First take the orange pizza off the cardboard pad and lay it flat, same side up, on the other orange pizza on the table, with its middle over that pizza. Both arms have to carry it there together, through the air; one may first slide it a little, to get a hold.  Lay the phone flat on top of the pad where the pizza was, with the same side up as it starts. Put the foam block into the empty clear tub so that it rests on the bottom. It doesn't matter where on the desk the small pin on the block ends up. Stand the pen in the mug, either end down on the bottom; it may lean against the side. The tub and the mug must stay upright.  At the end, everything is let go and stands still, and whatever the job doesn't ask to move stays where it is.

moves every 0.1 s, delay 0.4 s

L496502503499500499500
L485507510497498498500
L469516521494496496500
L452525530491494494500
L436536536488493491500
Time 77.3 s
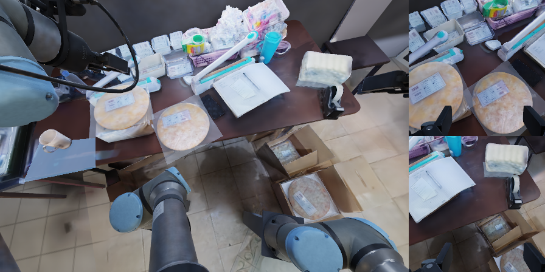C567 R596579309509586550599499483087 L430578340508586550598501482088

L423546537486492489500
L414558534486491487500
L408567528486490486500
L406576521486490484500
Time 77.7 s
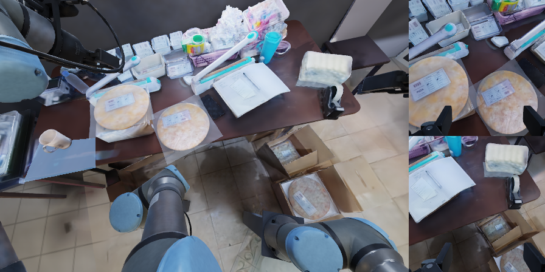C567 R596579309509586550599499483087 L417585348511590542599494487088

L407582512487490483500
L413586503488491483500
L422584495490491484500
L434578490492492486500
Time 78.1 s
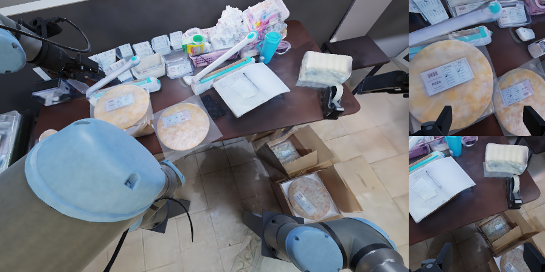C567 R596579309509586550599499483087 L386607360522594527597477501088

L448568487494493488500
L462553488495495491500
L477533492497497494500
L490514496499498497500
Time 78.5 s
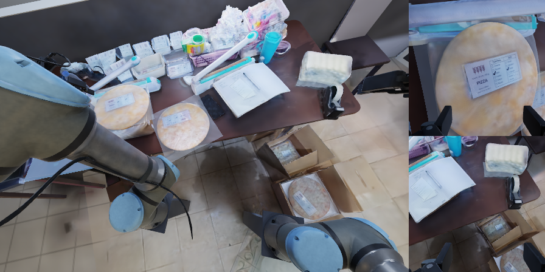C567 R596579309509586550599499483087 L355638361539591517589458517088

L498503499
hold
hold
hold
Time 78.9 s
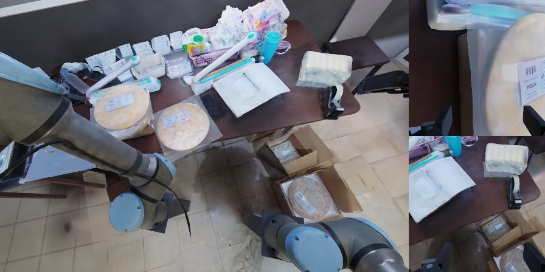C567 R596579309509586550599499483087 L342655357548587515583450525088

R497499503
R490498512499498502500
R478496526499496504500
R464495541498494506500
R451495554497493507500
R438497565496492509500
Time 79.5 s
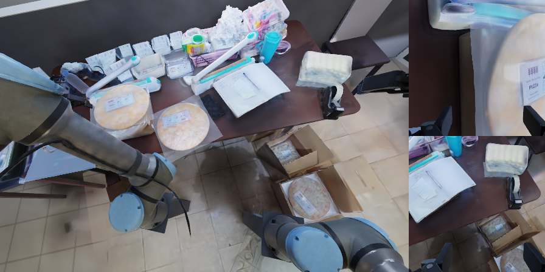C567 R595579310509586550599499483087 L342656357548586515583450526088

R424501573495490511500
R411507577495489512500
R399514579493488513500
R387523579492488513500
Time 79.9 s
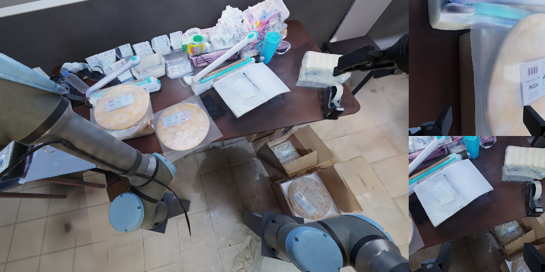C567 R582577325499588547599506491087 L342656357548586515583450526088

R376532576491488513500
R369543568490488513500
R364552559490487513500
R413536534493492508500
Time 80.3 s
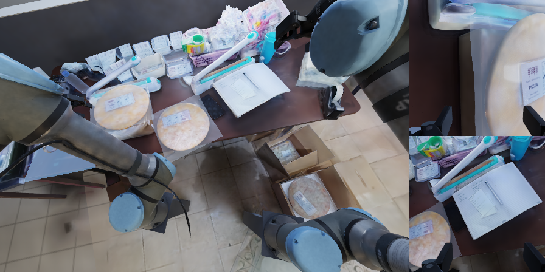C567 R549580354479590539598522504087 L342656357548586515583450526088

R411542527493492507500
R399552523491491508500
R411547519493492507500
R417550510492492506500
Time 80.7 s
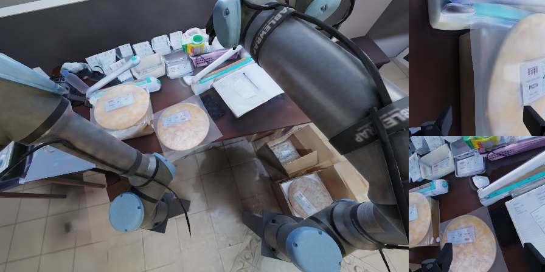C567 R502596378459588523591538515087 L342656357548586515583450526088

R409558504491492507500
R382580500488489509500
R396578491489491507500
R410573485490491506500
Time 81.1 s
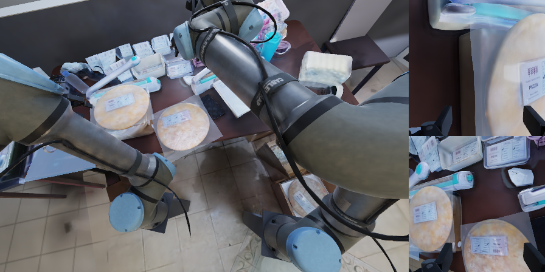C567 R471612386450586510586548519087 L342656357548586515583450526088

R425565481492493505500
R441554481493494504500
R458540484495496503500
R475525490496497502500
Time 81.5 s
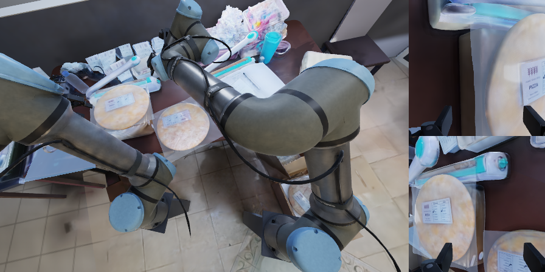C567 R434638385442581493578558522087 L342656357548586515583450526088

R489512496
R496504499
hold
hold
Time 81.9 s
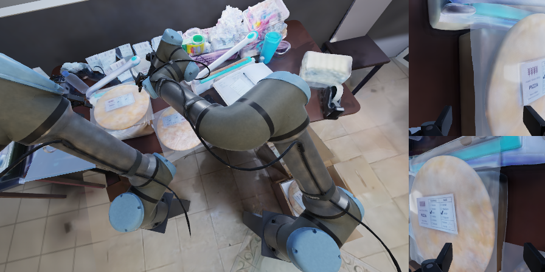C567 R413656379439577482574564523087 L342656357548586515583450526088

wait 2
R498503499500500500470 L501502500500500500482
R497505499500500500470 L502505500500500500482
R496506499500500500471 L503506501500500500483
R497506499500500500488 L504506501
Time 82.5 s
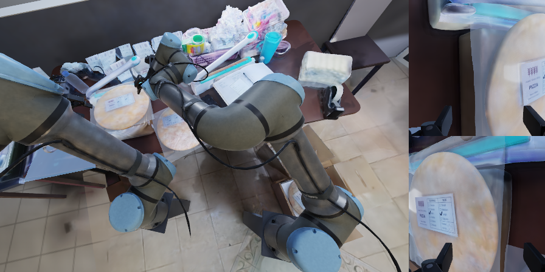C567 R411658379438576481573565522087 L342656357548586515583450526088

R496504499 L504505502
R497503499 L503505501
R497504499 L502504501
R498503500 L503505500
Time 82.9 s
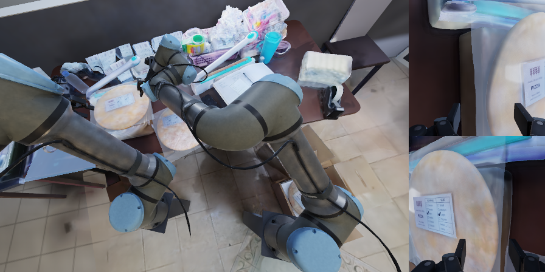C567 R411659378439576480573565522057 L343657357548587515583450526070

R498503500 L503505501
R498502500 L503505501
R498502500 L502504501
R498502500 L502504501
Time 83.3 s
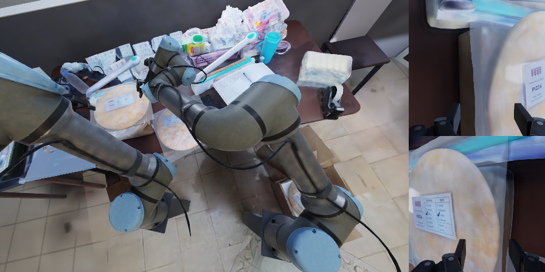C567 R410660378438576480573565522057 L343658357548587515583450526070

R498502500 L502504501
R498502500 L502504501
R498502500 L502504501
R498502501 L502504501
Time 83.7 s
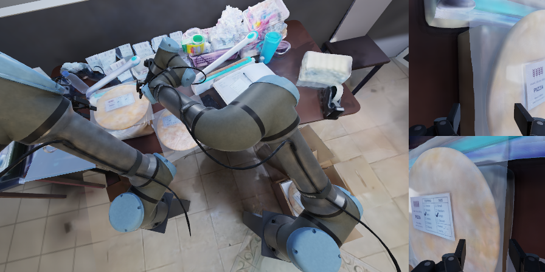C567 R409661377438576480573565522057 L344659357548587515583450526070

R498502501 L503504501
R498502500 L503504500
R498502500 L502504500
R498502500 L502504501
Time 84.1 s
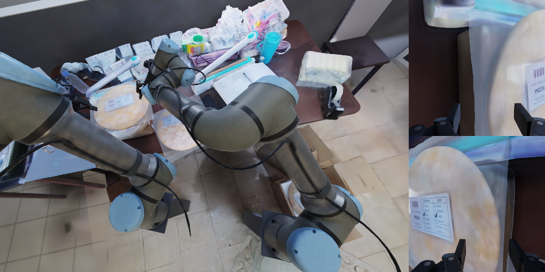C567 R408662377438576480573565522057 L344660358548587515583450526070

R498502500 L501503501
L502502501
L501502500
hold
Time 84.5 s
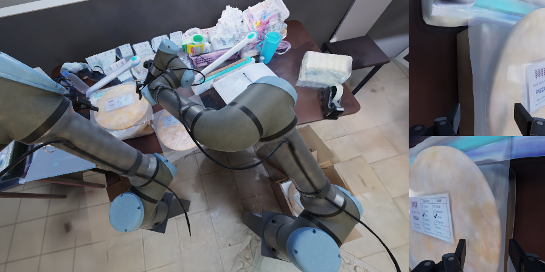C567 R408663377438576480573565522057 L345661358548587515583450526070

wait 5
R500500500500500500460
R500500500500500500460
R500500500500500500460
R500500500500500500460
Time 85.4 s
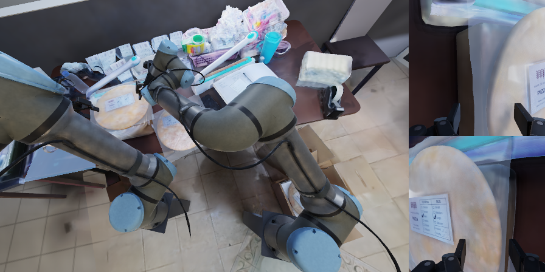C567 R407663377438576481573565522057 L345662358548586515583450526070

R501501500500500499468
R501501500500500499470
R501501500500500500470
R500500500500500500470
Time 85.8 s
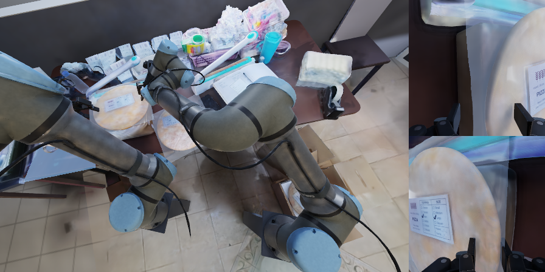C567 R407663377438576481573565523031 L345662358548586515583450526070

hold
hold
hold
hold
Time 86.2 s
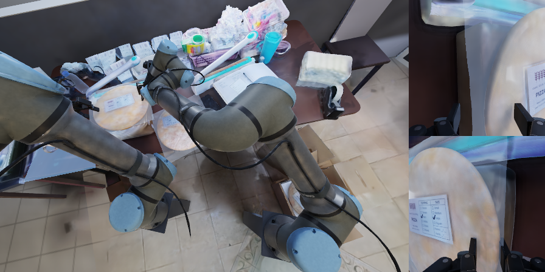C567 R407663377439577481573564523029 L345662358548586515583450526070

R495493498
R489487496
R489487496
R492491498
R496496499500500501473
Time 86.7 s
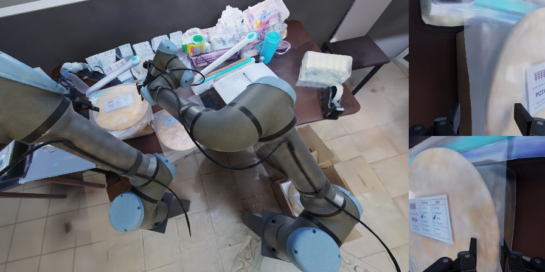C567 R407663377439577481573564523029 L345662358548586515583450526070

R495496499500500501473
R496498499500500500473
R496499499
R497499499
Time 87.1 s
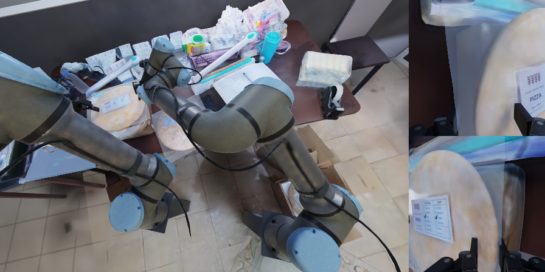C567 R404660376439577481574564522027 L345662358548586515583450526070

R497499499
R497498499
R496499499
R496499499
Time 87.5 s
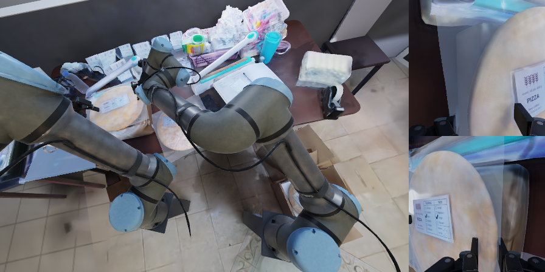C567 R403660376439577481573564523025 L345662358548586515583450526070

R497499499
R497499499
R497499499
R496498499
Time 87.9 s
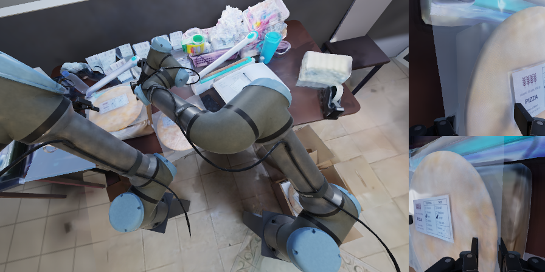C567 R402659375439577481573564523025 L345662358548586515583450526070

R498498499
hold
hold
hold
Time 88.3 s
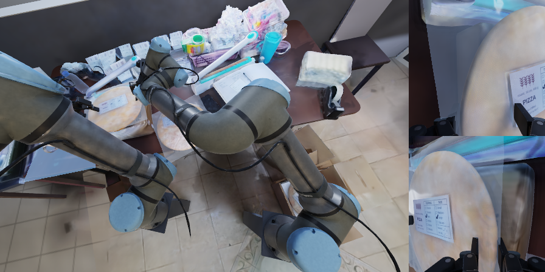C567 R401659375439577481573564523025 L345662358548586515583450526070

hold
L500500500500500500461
L500500500500500500461
L500500500500500500463
L501500500500500500476
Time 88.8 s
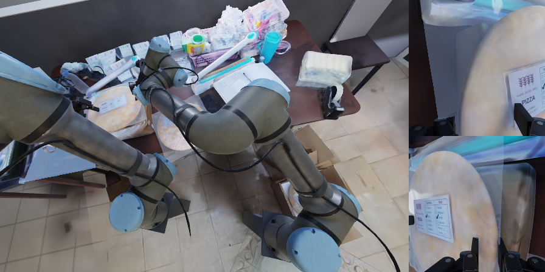C567 R401659375439577481573564523025 L345662358548586515583450526070

R498499499 L502500500499500499479
R498499499 L502500500499500499479
R498499499 L502499500499500499480
R498499499 L502500500
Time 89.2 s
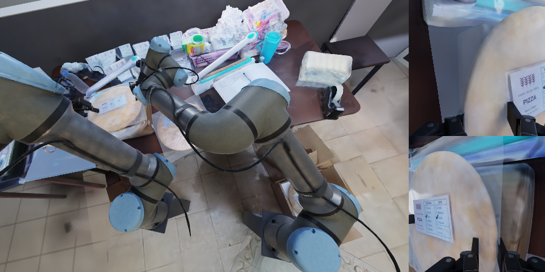C567 R401659375439577481574564522024 L345662358547587515583450526052

R498499499 L502500500
R498499499 L502500500
R498499499 L502500500
R499496495 L503497497
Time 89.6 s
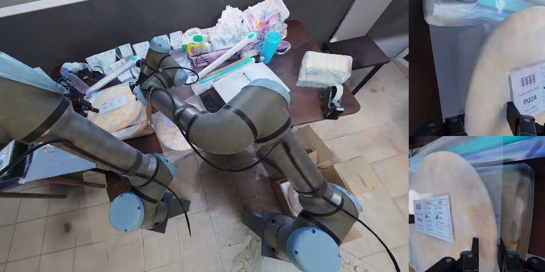C567 R401659375439577481574564522024 L345662358548587515583450526052

R500493492 L504494493
R501486484 L506488485
R502481479 L506484481501500500481
R508473471 L513477472501500500481
R514468465 L519472467500500500481
R510475475 L515479476
R502487489 L507491490
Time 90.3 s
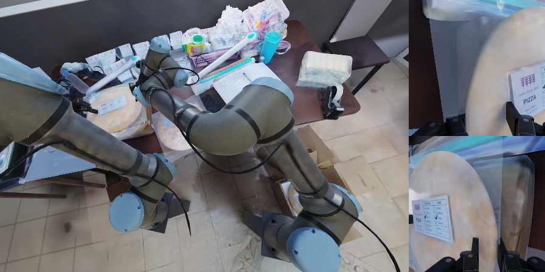C567 R402658372440577480574564522024 L346660354548587515582450526050

R496496499
R496497499
R497497499
R497497499
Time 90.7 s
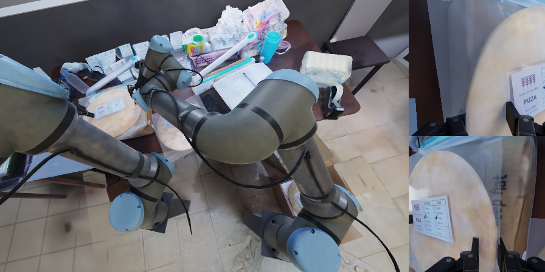C567 R407650362440577481574563522024 L350652345548587515583450526050

R497497499
R497497499
R510488497 L515491498
R524479495 L529482496
R535472493 L540475495
R536472493 L540475495
R536472492 L540476495
R535472493 L540475495
R535472493 L540475495501500500514
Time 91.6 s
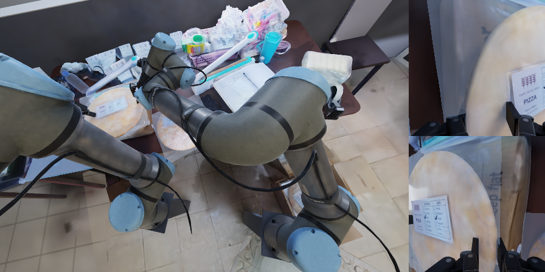C567 R413646361440577481574563522024 L356648344547587515583450526050

R535472493 L540475495
R536472492 L540476494
R537473493 L539476494500500500492
R529486495 L529487495500500500485
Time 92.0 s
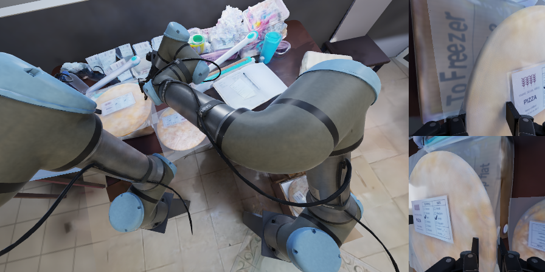C567 R425639359440577481574563522024 L368641342548587515583450526050

R519498496 L520499496500500500486
R511506495 L515508497
R510505495 L516507497
R511505495 L517507497
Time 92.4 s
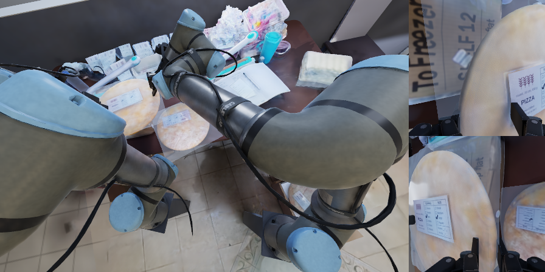C567 R440629357439577481574564522024 L384631339547587515583450526058

R507502496 L513505498
R507502496 L513505497
R507503496 L514505497
R510505495 L517507496
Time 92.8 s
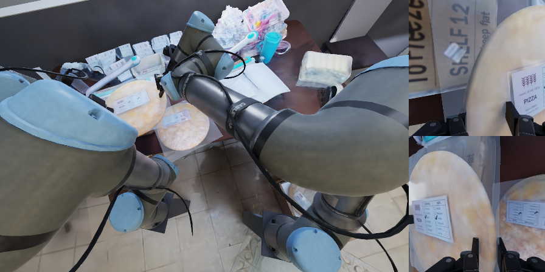C567 R446631355440577481574563522024 L389633338547587515583451526049

R510505495 L517507497
R510505495 L516508497
R510504495 L516507497
R510504495 L516507497
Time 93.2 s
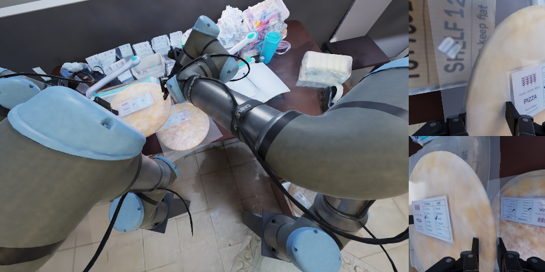C567 R450634354440577481574563522024 L393636336547587515583451526049

R510504495501498502490 L516507497
R510505495 L516508497
R510505495 L516508496
R510505496 L516508496500499499500
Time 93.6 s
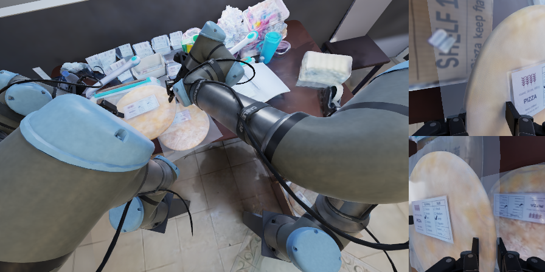C567 R454637353440577481574563522024 L398639335547587515583451526049

R507503497 L513505498
R507503497 L513505498
R508503496 L514506498
R510505495 L516508496
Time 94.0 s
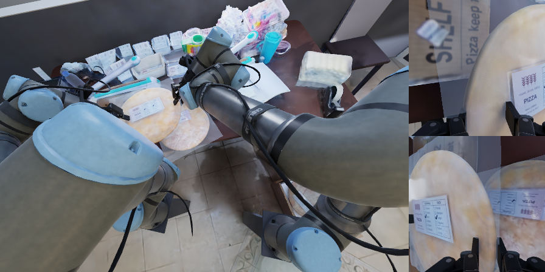C567 R459640351439577480574564523024 L403642333547587515583451526049

R510505495 L516508497
R509505496 L516508496501499499500
R507503497 L513506498
R506502497500499501490 L513505497
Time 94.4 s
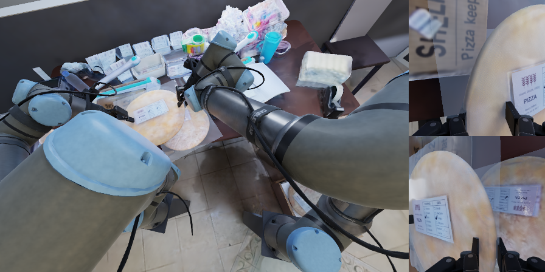C567 R463643350439577480574564523024 L407645332547587515583451527049

R507503496 L513506498
R510505495 L516508496
R510506495 L516508497
R510505495500498501490 L516508497500499500500
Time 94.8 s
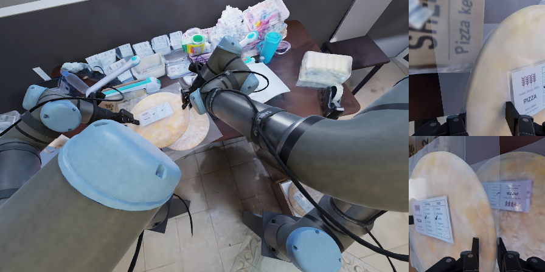C567 R467646349439577480574564523024 L411648330547587516582450527049

R509505496 L516508497
R505502497 L511505498
R505502496 L511504498
R506503496 L513505498
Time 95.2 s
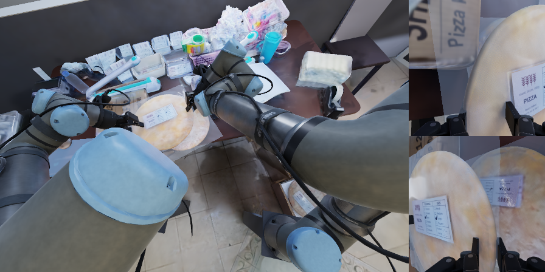C567 R472649348440577480574564523024 L415651329547587516582450527049

R510506495 L516508496
R509506496 L516508497
R509505496 L516508497
R506503497 L513506498
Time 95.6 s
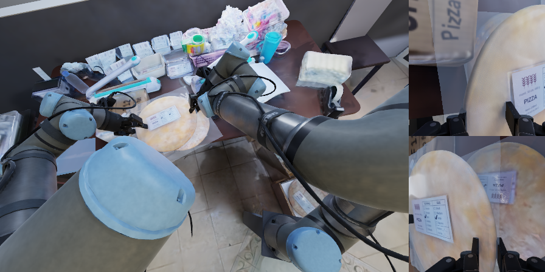C567 R475651347440577479573563524024 L419653327547587516582451528049

R506504497 L513507498500499499500
R506505498 L513509498
R508507498 L515510498
R508508498500498502490 L514510498
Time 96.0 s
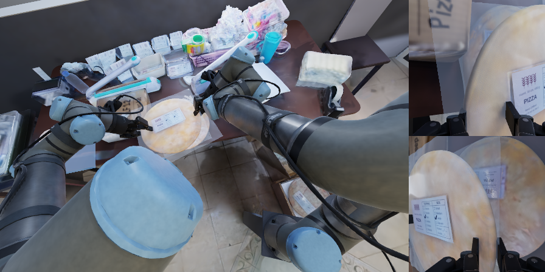C567 R480655345440577479573563524024 L423657326546587516583451528049

R508509497 L515510498
R505506497 L511508499
R502508500 L508509501
R499511503 L505511504
